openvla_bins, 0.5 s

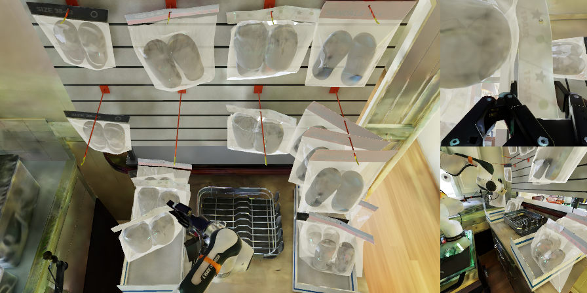R -178 221 1198, -82 -44 37, -1 -64 -77, 46. Camera 1504, 0 -59 -80

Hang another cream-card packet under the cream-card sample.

151 101 90 128 126 126 19
